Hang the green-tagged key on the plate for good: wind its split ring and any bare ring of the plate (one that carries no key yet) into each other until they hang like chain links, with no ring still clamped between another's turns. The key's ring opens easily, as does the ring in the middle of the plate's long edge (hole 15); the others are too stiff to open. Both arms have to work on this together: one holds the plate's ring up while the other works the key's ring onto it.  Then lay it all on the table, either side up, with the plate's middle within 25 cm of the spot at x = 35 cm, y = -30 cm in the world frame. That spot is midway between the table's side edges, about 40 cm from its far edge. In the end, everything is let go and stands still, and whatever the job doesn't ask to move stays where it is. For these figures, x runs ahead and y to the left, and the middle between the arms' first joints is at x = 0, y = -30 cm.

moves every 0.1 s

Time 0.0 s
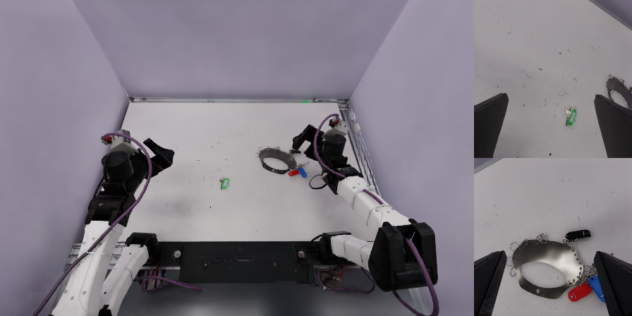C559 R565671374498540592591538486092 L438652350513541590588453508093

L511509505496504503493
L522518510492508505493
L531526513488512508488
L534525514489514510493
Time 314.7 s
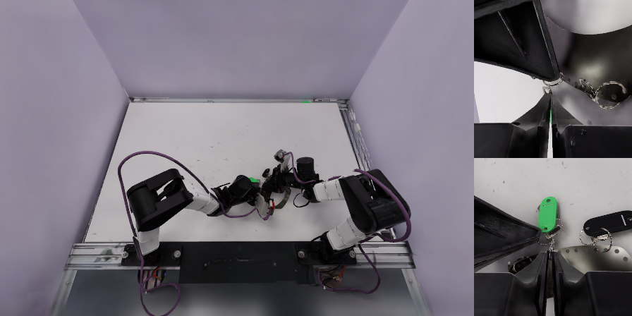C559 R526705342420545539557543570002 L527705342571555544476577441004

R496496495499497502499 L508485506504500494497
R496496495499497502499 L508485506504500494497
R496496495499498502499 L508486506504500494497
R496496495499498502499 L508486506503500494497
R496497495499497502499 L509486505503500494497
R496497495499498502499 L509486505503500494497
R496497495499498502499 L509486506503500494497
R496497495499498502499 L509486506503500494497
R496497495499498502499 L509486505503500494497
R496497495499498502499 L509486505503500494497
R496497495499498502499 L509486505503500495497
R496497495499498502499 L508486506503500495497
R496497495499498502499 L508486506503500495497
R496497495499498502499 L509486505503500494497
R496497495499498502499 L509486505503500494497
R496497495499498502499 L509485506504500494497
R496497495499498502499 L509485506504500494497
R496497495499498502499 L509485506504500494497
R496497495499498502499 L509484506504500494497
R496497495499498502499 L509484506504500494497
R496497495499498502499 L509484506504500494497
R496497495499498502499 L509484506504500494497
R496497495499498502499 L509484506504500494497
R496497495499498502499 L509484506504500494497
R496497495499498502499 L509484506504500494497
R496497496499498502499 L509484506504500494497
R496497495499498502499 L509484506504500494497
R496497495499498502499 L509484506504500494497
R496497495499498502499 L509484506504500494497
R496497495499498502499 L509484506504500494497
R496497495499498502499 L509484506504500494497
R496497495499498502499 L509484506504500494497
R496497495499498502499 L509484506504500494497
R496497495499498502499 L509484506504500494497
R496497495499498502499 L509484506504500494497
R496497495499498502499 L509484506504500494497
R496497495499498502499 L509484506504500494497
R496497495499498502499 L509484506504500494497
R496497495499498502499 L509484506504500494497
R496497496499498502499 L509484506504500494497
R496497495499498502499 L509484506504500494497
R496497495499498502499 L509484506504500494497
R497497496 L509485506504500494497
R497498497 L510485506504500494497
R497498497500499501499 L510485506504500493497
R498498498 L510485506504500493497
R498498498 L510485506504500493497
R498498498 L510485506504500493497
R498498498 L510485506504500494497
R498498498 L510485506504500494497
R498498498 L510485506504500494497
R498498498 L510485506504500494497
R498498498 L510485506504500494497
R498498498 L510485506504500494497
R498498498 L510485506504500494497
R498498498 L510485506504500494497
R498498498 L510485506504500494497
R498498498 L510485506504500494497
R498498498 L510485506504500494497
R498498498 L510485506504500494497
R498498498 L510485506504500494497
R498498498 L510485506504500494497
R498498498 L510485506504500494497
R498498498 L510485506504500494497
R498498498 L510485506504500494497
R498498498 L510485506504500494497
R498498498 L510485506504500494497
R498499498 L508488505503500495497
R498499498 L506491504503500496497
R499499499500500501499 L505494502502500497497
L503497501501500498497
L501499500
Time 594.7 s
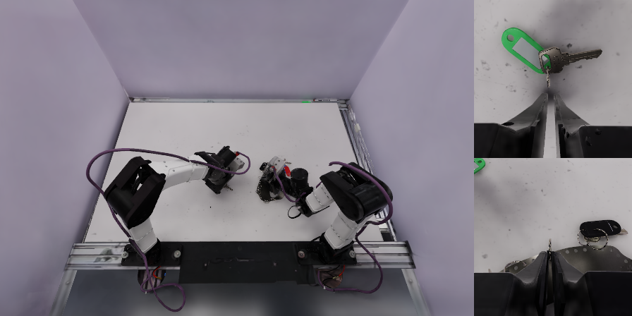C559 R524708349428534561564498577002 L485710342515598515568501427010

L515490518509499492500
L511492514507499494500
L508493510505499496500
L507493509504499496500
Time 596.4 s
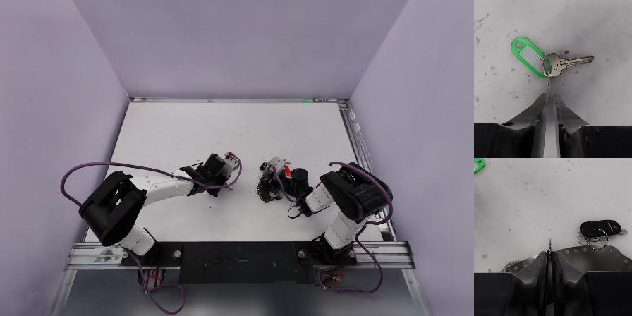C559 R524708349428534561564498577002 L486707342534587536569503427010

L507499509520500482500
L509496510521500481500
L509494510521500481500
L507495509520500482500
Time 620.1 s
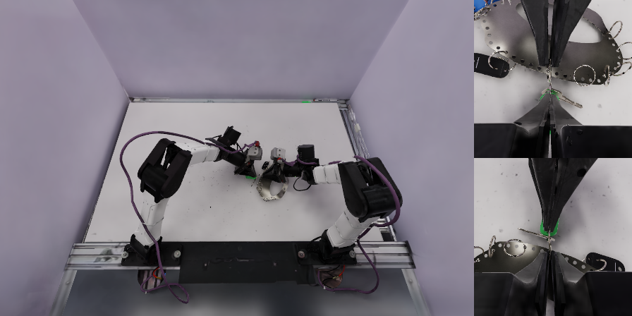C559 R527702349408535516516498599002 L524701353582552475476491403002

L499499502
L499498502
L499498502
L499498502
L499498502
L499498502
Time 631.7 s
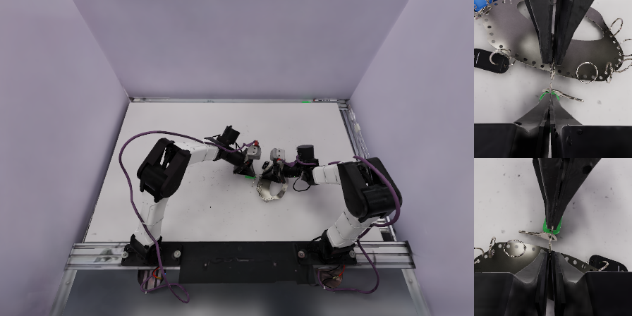C559 R526702348407534515515498599002 L523701353582552474476490403002

R499501499
R500500500
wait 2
R499499501
hold
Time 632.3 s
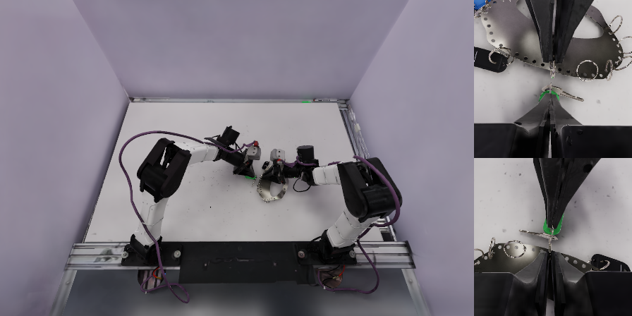C559 R526702348407534515515498599002 L523701353581552474476490403002

hold
hold
hold
hold
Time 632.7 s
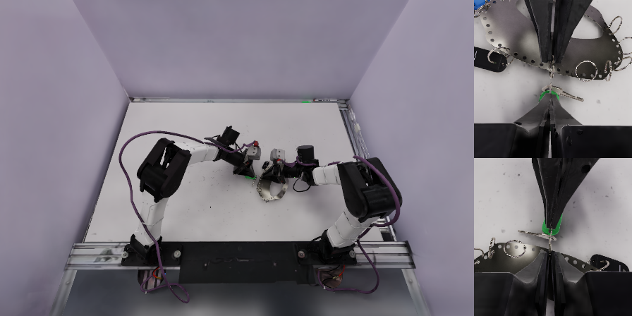C559 R526702348407534516516498599002 L523701353581552474476490403002

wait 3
L502498499
L502498499
L502497498
L502497499
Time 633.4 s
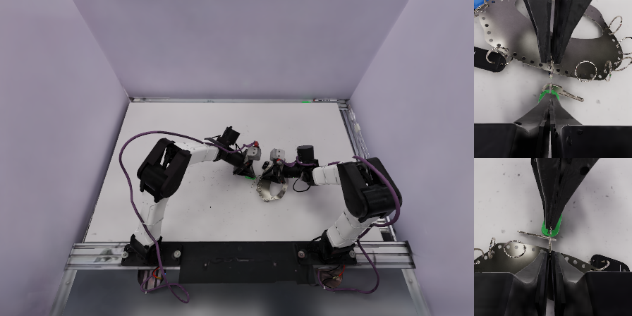C559 R526702348407534516516498599002 L523702353581552474476490404002

L502496499
L502496499
L502496499
L502496499
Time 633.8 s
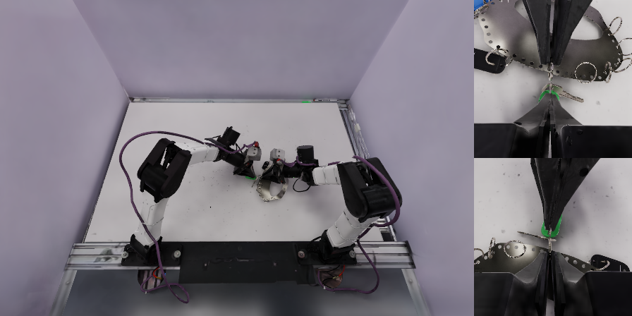C559 R526702348407534516516498599002 L523702352581552474476490404002

L501496500
L500497500
L500497501
L500497501
L500497501
L500497501
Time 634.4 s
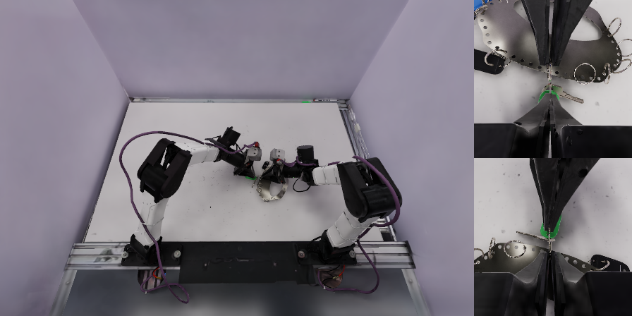C559 R526702348407534516516498599002 L524702352581552474476490404002

L500497501
L500498501
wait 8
R500499499
hold
hold
hold
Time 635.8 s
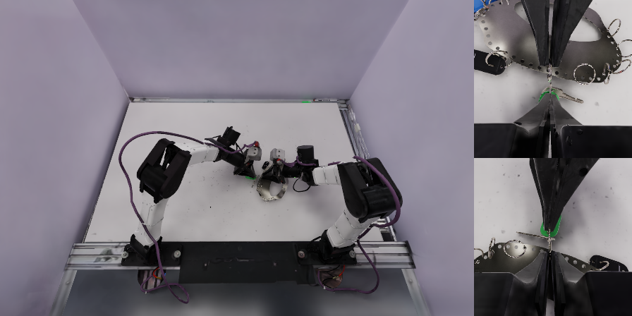C559 R526702348407534516516497599002 L524701352582552474476490403002

hold
hold
hold
hold
hold
hold
hold
hold
hold
hold
R500501499
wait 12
R499500500 L501499500
R498500500
hold
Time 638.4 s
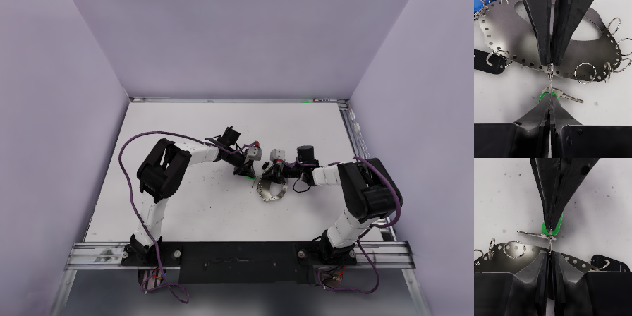C559 R526702348407534516516498599002 L523701352581552474476490404002

hold
hold
hold
hold
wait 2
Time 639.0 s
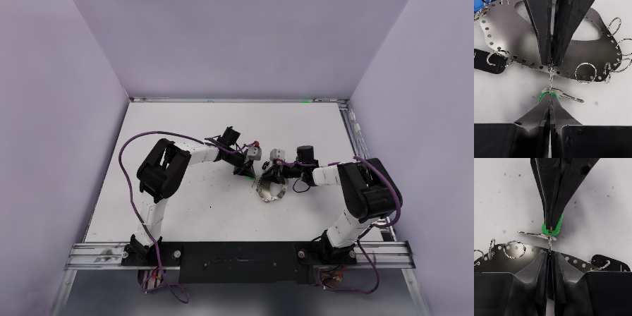C559 R526702348408535516516498599002 L523701352581552474476490403002

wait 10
L502499499
L502499499
L502499499
L502499499
L502499499
L502499499
L502499499
L502499499
L502499499
L502499498
L502499499
L501499498
L501499498
L501499498
L501499498
L501499499
hold
hold
hold
hold
hold
hold
hold
hold
L501500498
L502500497500502500499
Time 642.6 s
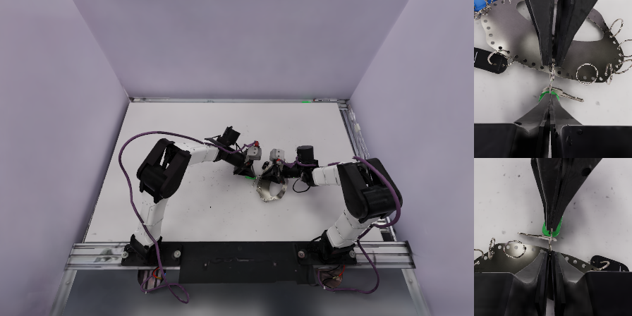C559 R526702348408535516516497599002 L523701353581552475477490403002

L502500497
L502499497
L502499498
L502499498
L502499497
L502500497
L502499497
L502499497
L501500498
L502500497
L502499497
L502499498
L502499498
L502499498
L502499497
L501500497
L502499498
L502500497
L502499497
L502499497
L502500496
L502500496
L502500496
L502500496
L502500497
L502500496
L502500496
L502500497
L502500497
L502500496
L502500497
L502500496
L502500496
L502500497
L502500497
L502499496
L502500497
L502500497
L502499497
L502500497
R500501500 L502500497
R501501501501500500499 L501500497
L501499497
L501500497
L501500497
L501500497
L501500497
L501500497
L501500497
L501499497
L501499497
L501500497
L501499497
L501500497
L501500497
L501499497
L501499497
L501500497
L501499497
L501499497
L501500497
L501500497
R501500501 L501500497
L501500497
L501499497
L501499497
L501499497
L501499497
L501500497
L501499497
L501499497
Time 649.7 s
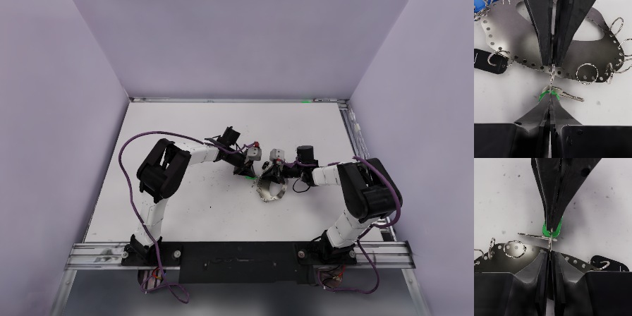C559 R526702348408535516516498599002 L523701352581552475476491403002

L501499497
L501500497
L501499498
L501499498
L501499497
L501499498
L501499498
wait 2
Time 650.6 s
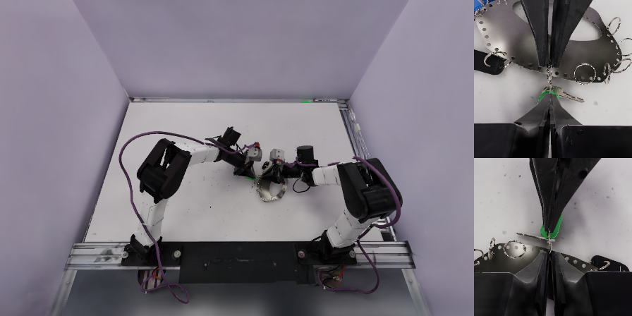C559 R526702348407534516516498599002 L523701352581553474475490404002

hold
R501500501
R502501502
R502501502
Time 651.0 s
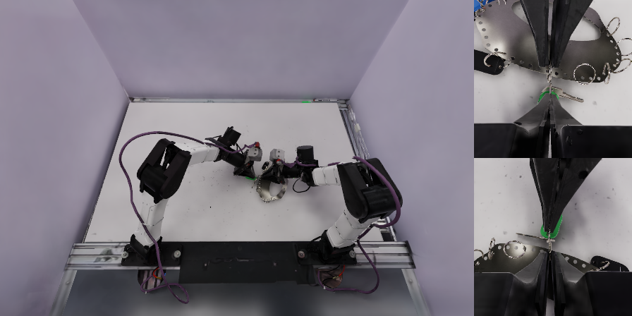C559 R526702348407534516516498599002 L523701352581553474475490404002

R502501502
R502501502
R502501502
R502501500
R502501499
R502501499
R502501499
R502501499
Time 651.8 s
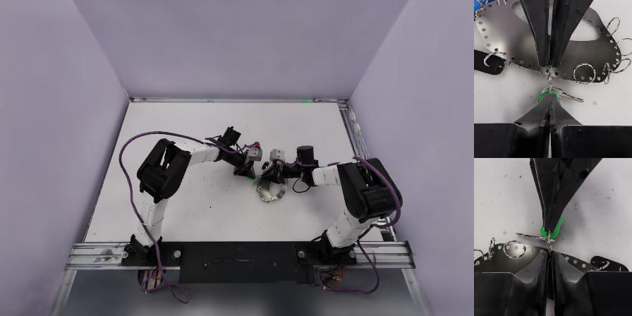C559 R526702348407534516516497599002 L523701352581553474475490404002

R502501499
R502501499
R502501499
R502501499
R502501499
R502501499
R502501499
R502501499
R502501499
R502501499
R502501499
R502501499
R502501499
R502501499
R502501499
R502501499
R502501499
R502501499
R502501499 L501501502
R502501499 L500502502500499500499
R502501499 L500502502
R502501499 L500502502
R502501499 L500502502
R502501499 L500502502
R502501499 L500502502
R502501499 L500502502
R502501499 L501502502
R502501499 L501502502
R502501499 L501502502
R502501499 L500502502
R502501499 L500502502
R502501499 L500502502
R502501499 L501502502
R502501499 L500502502
R502501499 L500502502
R502501499 L500503503
R502501499 L500503504501499500499
R502501499 L500503504
R502501499 L500503503
R502501499 L500503503
R502501499 L500503503
R502501499 L500503503
R502501499 L500503503
R502501499 L500503503
R502501499 L500503503
R502501499 L500503503
R502501499 L500503503
R502501499 L500503503
R502501499 L500504503
R502501499 L500503503
R502501499 L500503503
R502501499 L500503503
R502501499 L500503503
R503501499 L500503503
R503501499 L500503503
R503502499 L500503503
R503502499 L500504503
R502502499 L499504503
R502502498 L499504502
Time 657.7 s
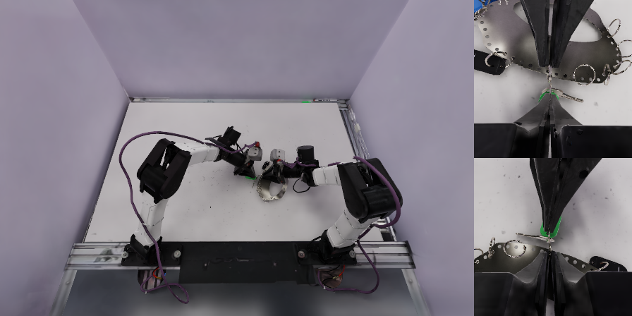C559 R526702348407534516516496599002 L524701352581553474476490404002

R502502498 L499504502
R502502498 L499504502
R502502498 L499504502
R502502498 L499504502
R502502498 L499504502
R502502498 L499504502
R502502498 L499504502
R502502498 L499504502
R502502498 L499504502
R502502498 L499504502
R502502498 L499504502
R503502498 L499504502
R503502498 L499504501
R502502498 L499504501
R502502497 L498504500
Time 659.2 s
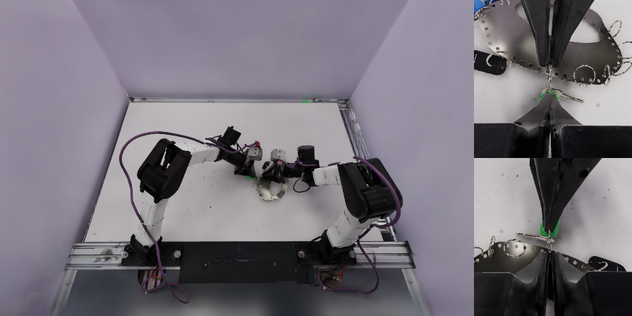C559 R526702348407534517516495599002 L524701352581553475476491403002

R501502497 L498504500
R501502497 L498503500
R501502497 L497503500
R501502497 L497503500
R501502497 L497503500
R501502497 L497503500
R501501498 L497502500
R500501498 L497502500
L497502500
L497502500
L497502500
L497502500
L498502500
L498502500
R501500500 L498502500
R501501500499501500499 L498501500
L498501500
L498501500
L498501500
L498501500
L498501501
L498501501
hold
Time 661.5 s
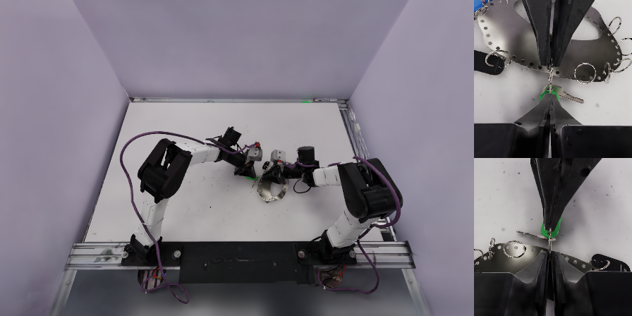C559 R527703348408534516516497599002 L524702352581553474475490404002

hold
hold
R500497505 L498502499
R500496507504500500499 L497502497
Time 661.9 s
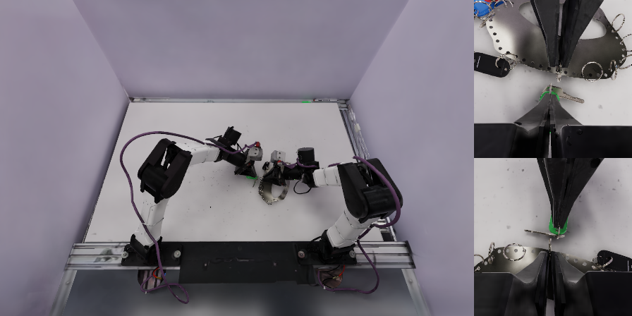C559 R527704346408535516517500599002 L525701353582552475475492403002

R499496506504500500499 L497502497
R500496506504500500499 L497502497
R500496506504500500499 L497502497
R500496506504500500499 L498502497
R500496506504500500499 L498502498
R499496506503500500499
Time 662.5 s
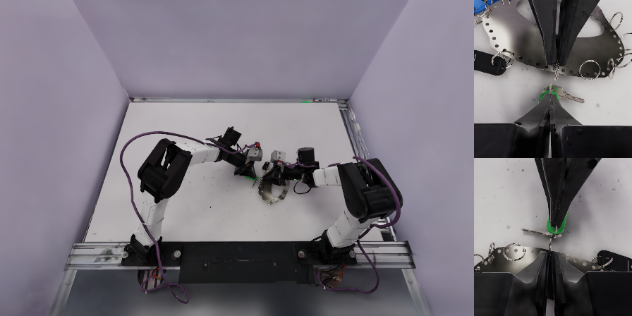C559 R527704346408535516517500599002 L524702352581553474476490404002

R500496506503500500499
R500496505503500500499
R500497504
R500498503
